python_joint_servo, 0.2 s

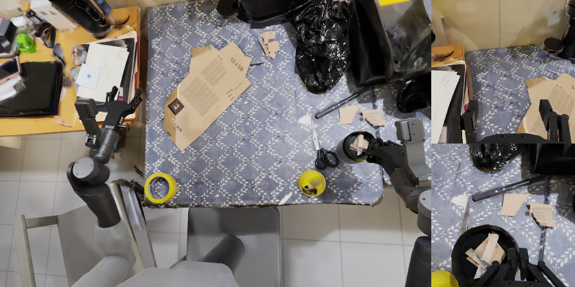R joints -22 59 38 -109 42 65 27, 424 -466 185, 66 10 -74, 19 -98 4, 5. L joints -10 9 -3 -117 -8 51 -10, 569 231 244, 95 -15 -26, -15 -99 1, 72. Camera 288 -198 956, 16 20 -97, 3 -98 -20
right.servo_j([-0.377, 1.038, 0.658, -1.906, 0.735, 1.135, 0.474])
right.gripper.move(0.005)
left.servo_j([-0.181, 0.152, -0.052, -2.038, -0.137, 0.898, -0.172])
left.gripper.move(0.072)

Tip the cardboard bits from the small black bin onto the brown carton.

right.servo_j([-0.245, 1.007, 0.526, -1.958, 0.776, 1.176, 0.351])
right.gripper.move(0.000)
